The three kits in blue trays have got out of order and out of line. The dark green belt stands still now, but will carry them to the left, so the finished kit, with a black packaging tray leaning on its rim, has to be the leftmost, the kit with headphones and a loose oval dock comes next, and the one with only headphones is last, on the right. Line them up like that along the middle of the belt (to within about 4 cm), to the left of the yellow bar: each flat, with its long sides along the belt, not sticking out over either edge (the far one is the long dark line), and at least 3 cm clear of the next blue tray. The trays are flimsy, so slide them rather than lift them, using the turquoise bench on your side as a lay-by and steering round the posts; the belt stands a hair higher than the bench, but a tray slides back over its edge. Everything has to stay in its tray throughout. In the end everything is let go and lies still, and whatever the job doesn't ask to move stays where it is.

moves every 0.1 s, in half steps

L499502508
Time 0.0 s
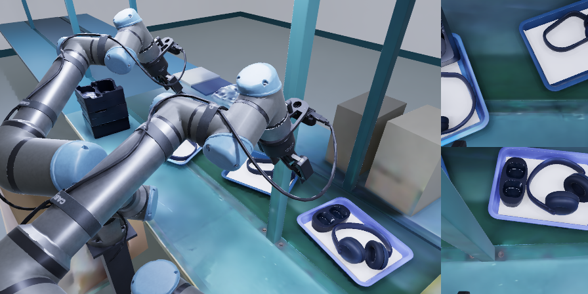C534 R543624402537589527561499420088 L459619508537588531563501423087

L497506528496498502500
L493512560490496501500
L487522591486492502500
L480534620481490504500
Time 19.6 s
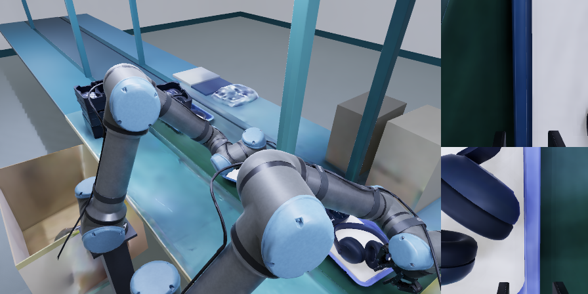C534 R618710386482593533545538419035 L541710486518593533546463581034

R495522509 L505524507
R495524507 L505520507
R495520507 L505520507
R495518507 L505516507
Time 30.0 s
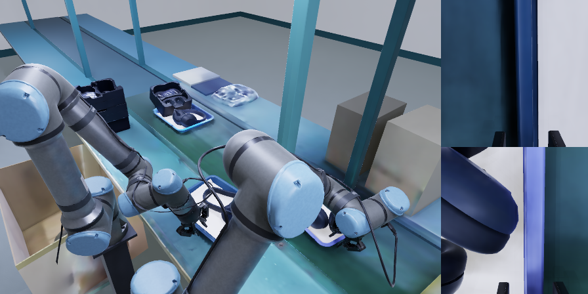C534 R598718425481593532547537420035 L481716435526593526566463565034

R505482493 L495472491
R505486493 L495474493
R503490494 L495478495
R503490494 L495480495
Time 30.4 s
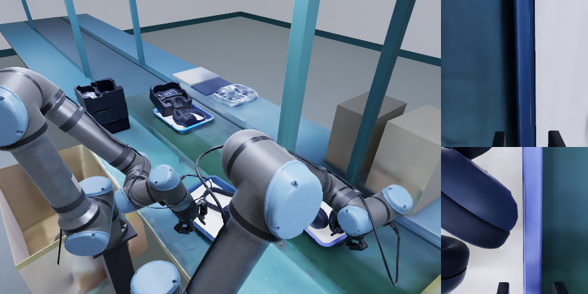C534 R598715424481593532547537420035 L480712433527593526566463565034

R502490496 L497482496
R502490496 L498482496
R502492496 L498486496
R503492494500500500540 L498492498
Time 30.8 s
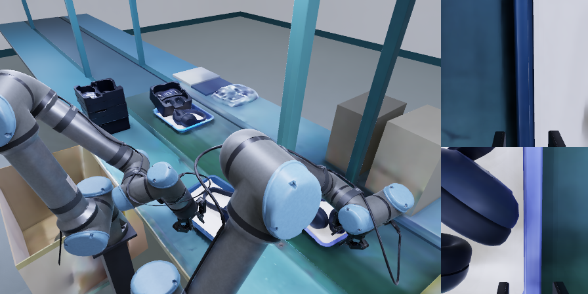C534 R599714423481593532547537420035 L479709433527593526566463565034

R505490495500500500540
R505488495500500500540
R505488495500500500539
R503490494500500500525
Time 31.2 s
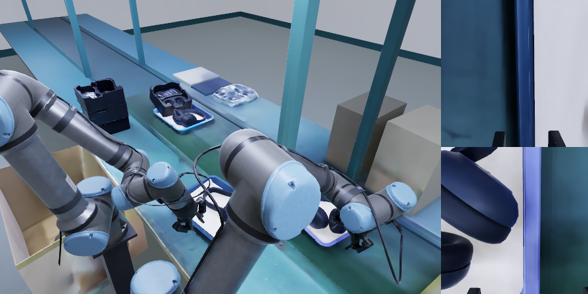C534 R599712423480593532547537420081 L479709433527593526566463565034

R502492496500500500513
R502492496
R502494496
R502494496
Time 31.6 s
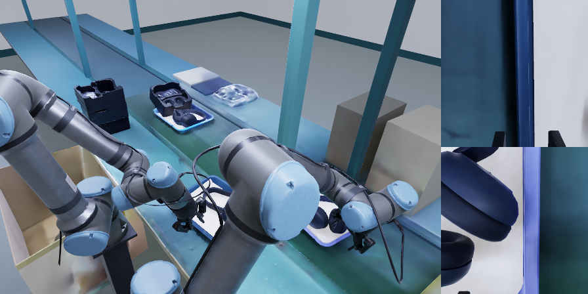C534 R599711422480593532547537420087 L479709433527593526566463565034

R502494496
R502494496
R502494496
R502494496
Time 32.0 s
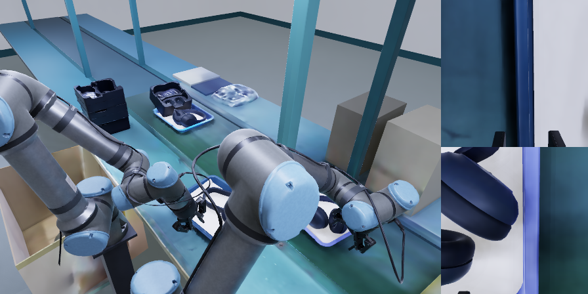C534 R600710422480593532547537420087 L479709433527593526566463565034

R502492496
R502494496
R502494496
R502494496
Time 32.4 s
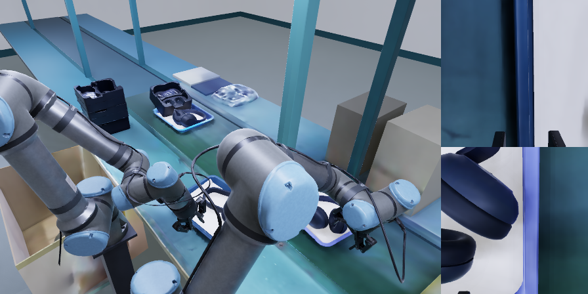C534 R600709422480593532547537420087 L479709433527593526566463565034

R502494496
R502496496
R500498496
hold
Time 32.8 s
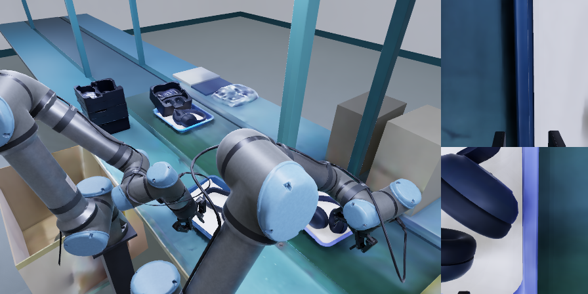C534 R600709421480593532547537420087 L479709433527593526566463565034

hold
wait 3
R509480495
R524430481
R539368460
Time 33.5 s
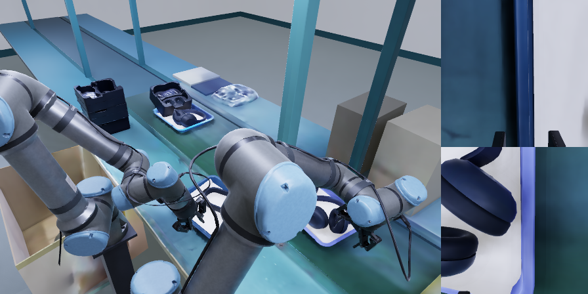C534 R602701419480593532547537420087 L479709433527593526566463565034

R541326442
R529328439
R516374454
R505440476
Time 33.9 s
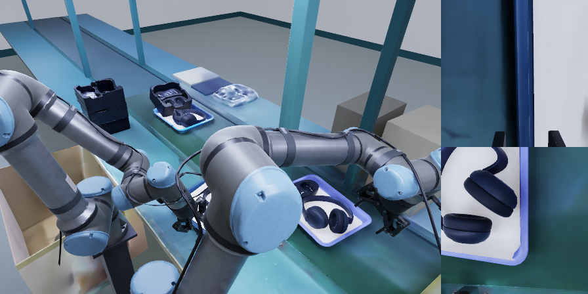C534 R607675409480593532547537420087 L479709433527593526566463565034

R501484494
hold
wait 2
L521486509500502500500
L567448530500510502500
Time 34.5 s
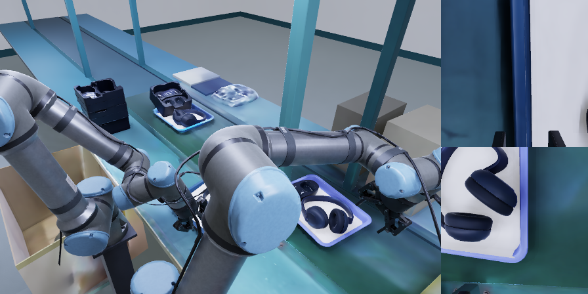C534 R607674409480593532547537420087 L482707434527593526566463565034

L618396560500518502500
L641358583498522502500
L624354587498522500500
L583392566500516500500
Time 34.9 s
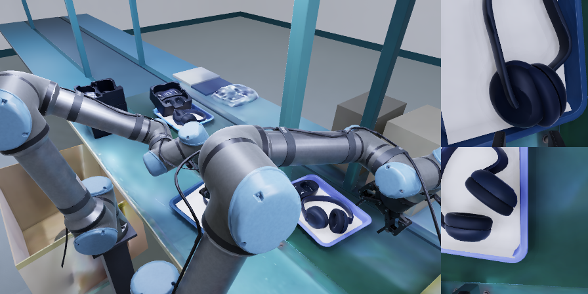C534 R607674409480593532547537420087 L504684448529593522574464556034

L536448533500508500500
L507488507
hold
hold
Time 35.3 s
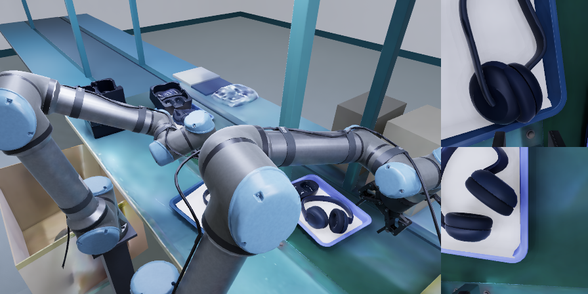C534 R607674409480593532547537420087 L507680450529593521576464555034

hold
L512502503
L546508518500502498500
L592520535500506498500
L629538550500508498500
L648558558500508500500
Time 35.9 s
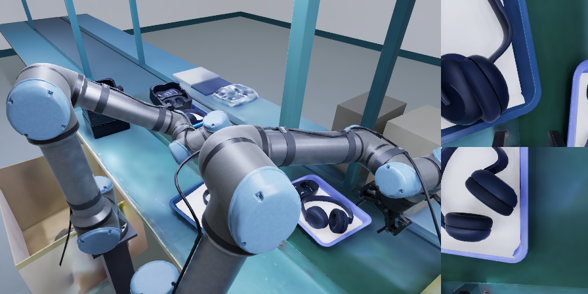C534 R607674409480593532547537420087 L524684457531593520577463552034

L654576563502508500500
L642586559502508500500
L613582548500508500500
L571558531
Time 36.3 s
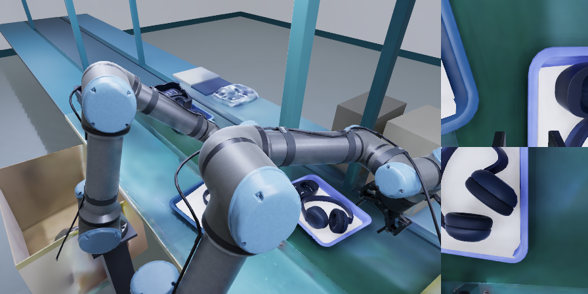C534 R607674409480593532547537420087 L547699466532593519579463548034

L531528514
L508508503
hold
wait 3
L505508507
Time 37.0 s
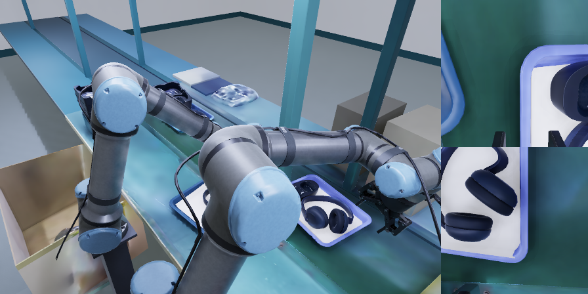C534 R607674409480593532547537420087 L550701468532593519580463548034

L508518515
L510524519
L508522517
L509524511
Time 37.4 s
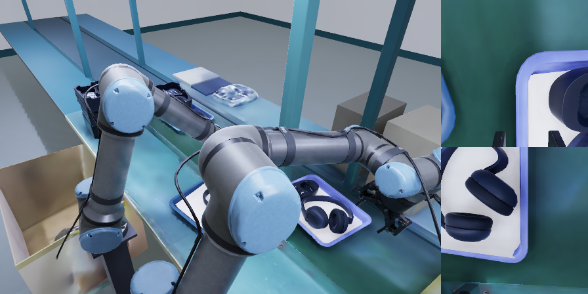C534 R607674409480593532547537420087 L551704470532593519580463548034

L511528509
L511530507
L509526505
L507522505
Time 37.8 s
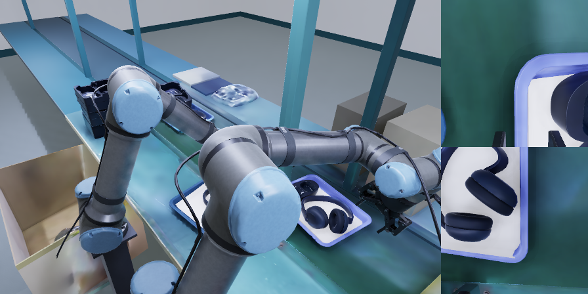C534 R607674409480593532547537420087 L553710472532593519580463548034

L507520505
L507520505
L506520503
L506518503
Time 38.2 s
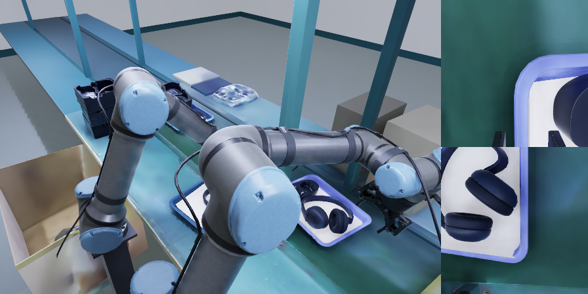C534 R607674409480593532547537420087 L554713472532593519580463548034

L506514503
L504510502
L502508502
L502510502
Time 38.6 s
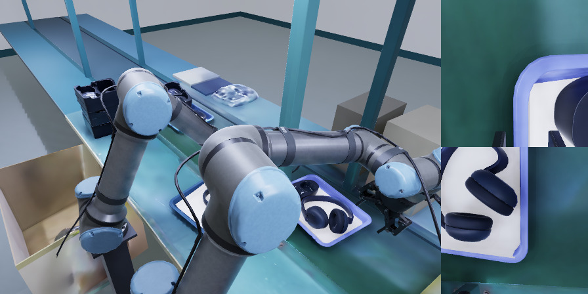C534 R607674409480593532547537420087 L555715473532593519580463548034

L502512502
L504510502
L504508502
L504508502
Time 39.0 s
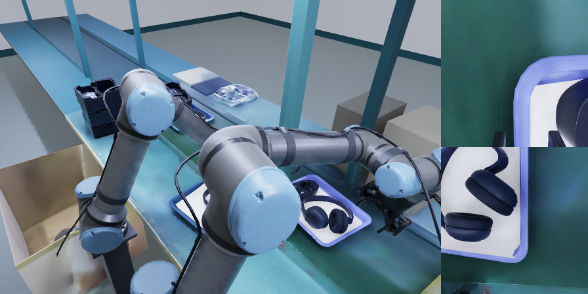C534 R607674409480593532547537420087 L556717473532593519580463548034

L502508502
L502506502
L502506500
L502506500
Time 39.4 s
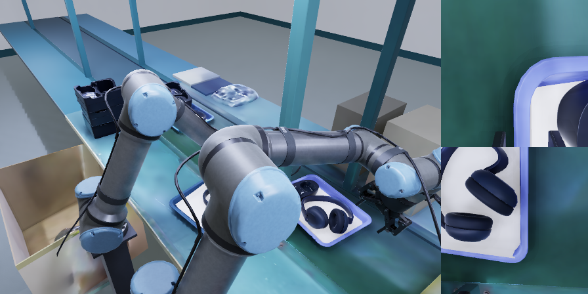C534 R607674409480593532547537420087 L556718473532593519580463548034

L502506500
L502506500
L502506500
L502506500
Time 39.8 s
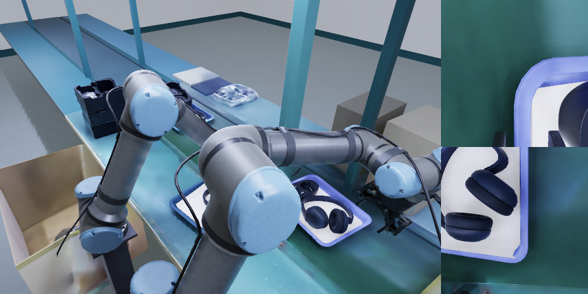C534 R607674409480593532547537420087 L556719474532593519580463548034

L502506500
L502504502
L502502500500500500465
L500498500500500500465
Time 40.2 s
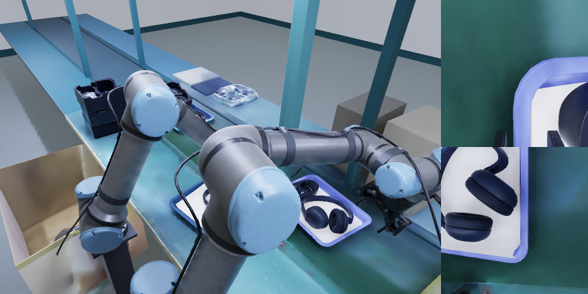C534 R607674409480593532547537420087 L557719474532593519580463548025

L500498500500500500467
L500498500500500500483
L500498500500500500489
L500498500500500500489
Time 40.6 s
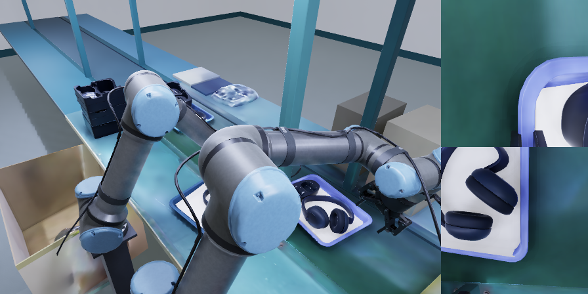C534 R607674409480593532547537420087 L557719474532593519580463548011

L500494500500500500489
L500490500
L498490504
L495494507
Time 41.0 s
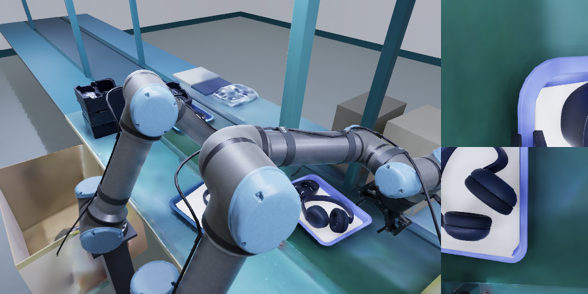C534 R607674409480593532547537420087 L556718474532593519580463548011

L490498513502498498490
L486500514500496500490
L481498520
L479498524500496500490
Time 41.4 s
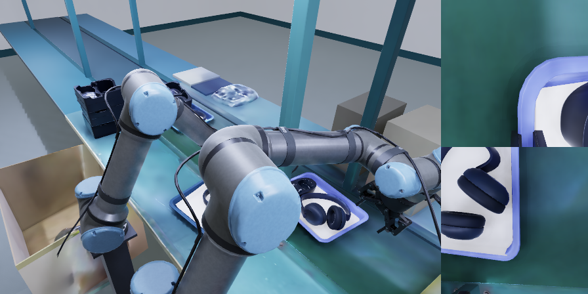C534 R607674409480593532547537420087 L554718477531593519579463549011

L477500525
L479500526500496500490
L479498528
L479498526500496500490
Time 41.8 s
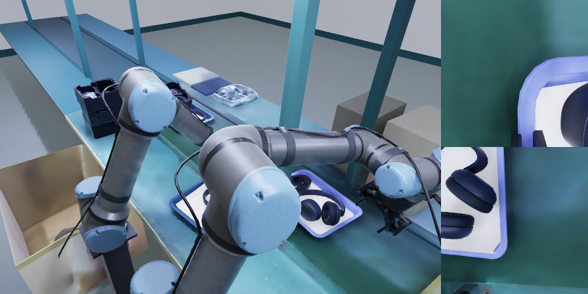C534 R607674409480593532547537420087 L551718481531593520578463551011

L477500525
L479500526
L479498526
L479498526500498500490
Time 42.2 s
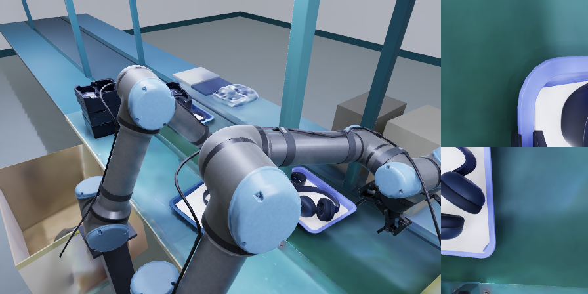C534 R607674409480593532547537420087 L547718485531593520578463551011

L479498526
L479500528
L479500526
L479500526500498500490
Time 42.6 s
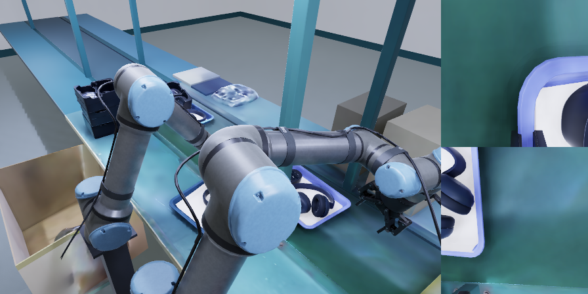C534 R607674409480593532547537420087 L542718491531593521577463552011

L479498526
L481498526
L479500526
L479500526500498498490
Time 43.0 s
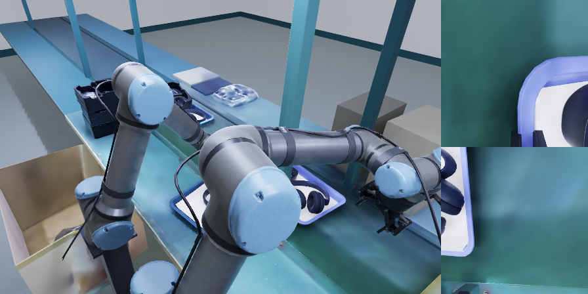C534 R607674409480593532547537420087 L539718494530593521577463552011

L479500528
L481498526
L481498526
L479498526
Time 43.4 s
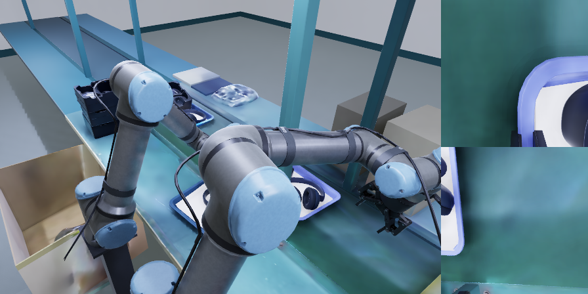C534 R607674409480593532547537420087 L536718499531593521576463553011

L479500526
L479500526500498500490
L479500526
L479498526
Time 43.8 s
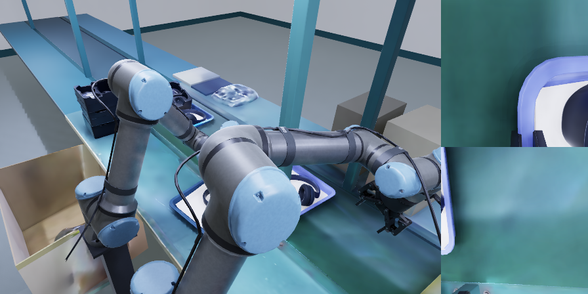C534 R607674409480593532547537420087 L532718504531593521576463554011

L479500526
L479500526
L477500525
L477498525502498500490
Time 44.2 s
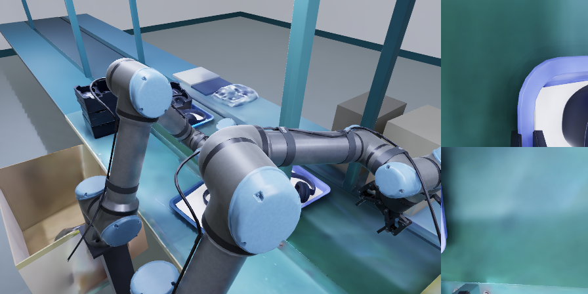C534 R607674409480593532547537420087 L528718509530593521576463554011

L479498526
L479500526
L479500526
L479500526
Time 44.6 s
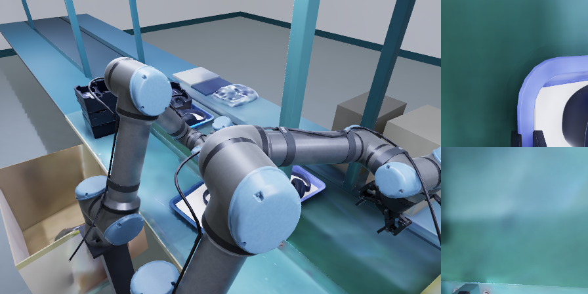C534 R607674409480593532547537420087 L524718513530593522575463554011

L479498526
L479500526500498500490
L479500526
L479500526
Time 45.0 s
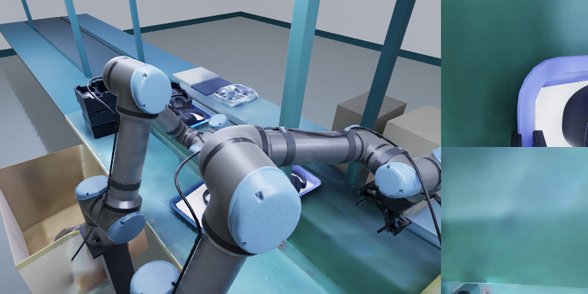C534 R607674409480593532547537420087 L520718518530593522575463555011

L477500525
L477500523
L477500523
L479500524500498500490
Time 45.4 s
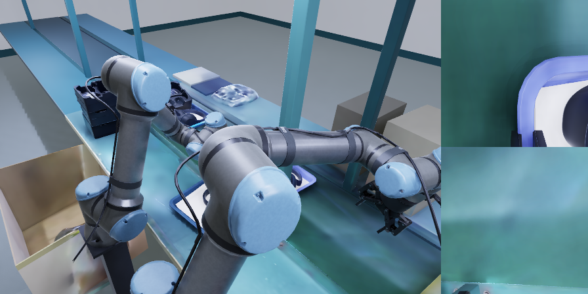C534 R607674409480593532547537420087 L516718523530593522575463555011

L477500525
L479500526
L477500523
L479500524
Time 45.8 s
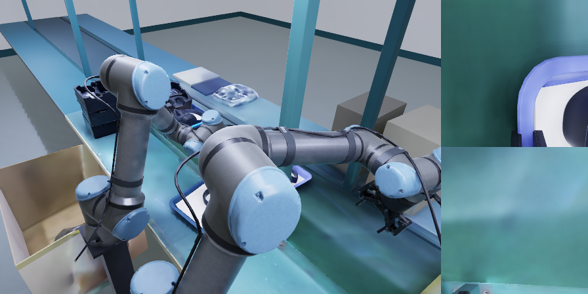C534 R607674409480593532547537420087 L513718527530593523574463555011

L477500525
L479500526500498500490
L477500523
L477500523
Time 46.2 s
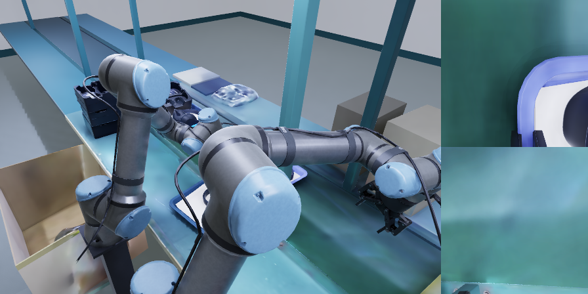C534 R607674409480593532547537420087 L509718531530593523574463556011

L477500525
L479500526
L479498524
L479498526500498500490
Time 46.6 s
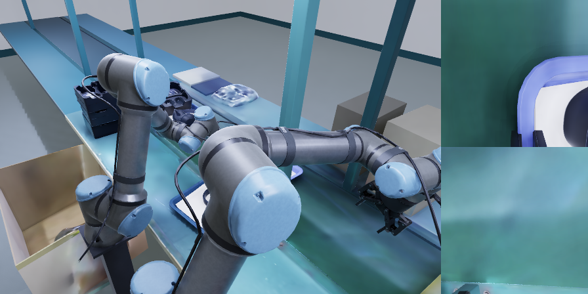C534 R607674409480593532547537420087 L505718536529593523574463556011

L479498526
L479498526
L479500526
L479498526
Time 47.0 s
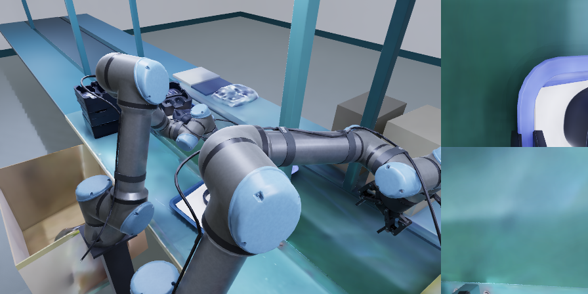C534 R607674409480593532547537420087 L501718541529593523573463557011

L479498528
L479500526500498500490
L479500528
L479500526
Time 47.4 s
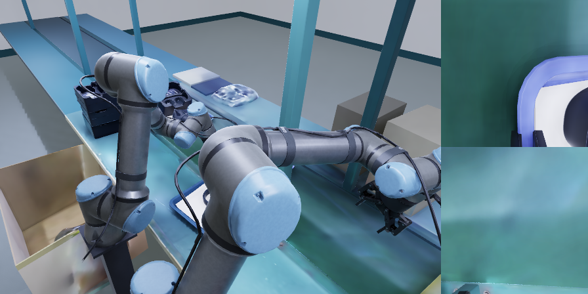C534 R607674409480593532547537420087 L497718545529593523573463557011

L477500525
L479500526
L479502526
L479502526500498500490
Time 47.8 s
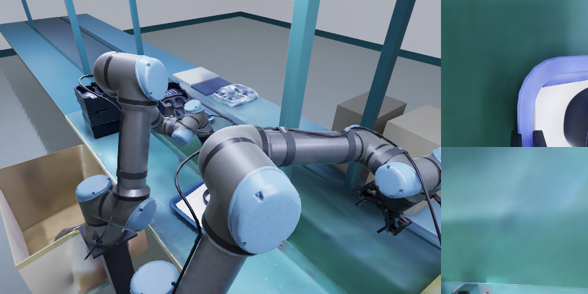C534 R607674409480593532547537420087 L493718550529593523573463557011

L477502525
L477500525
L479500526
L479502526
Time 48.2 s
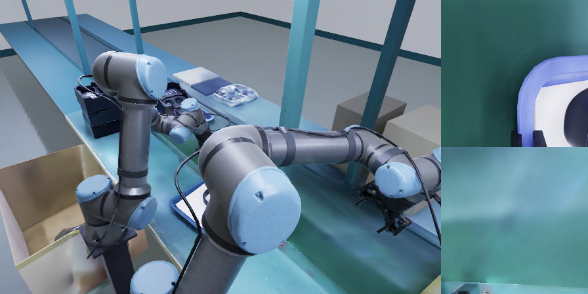C534 R607674409480593532547537420087 L489718553529593523573463558011

L479502526
L477502525500498500490
L477502523
L477502525
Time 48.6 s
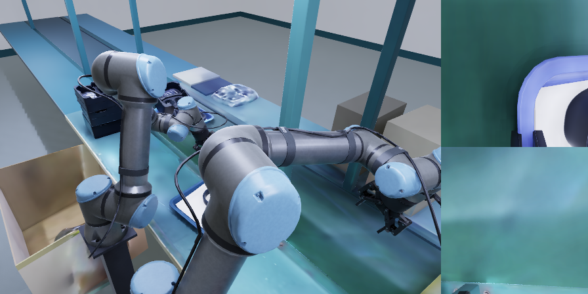C534 R607674409480593532547537420087 L485718558529593524572463559011

L477502525
L477500525
L479502524
L479502524500498500490
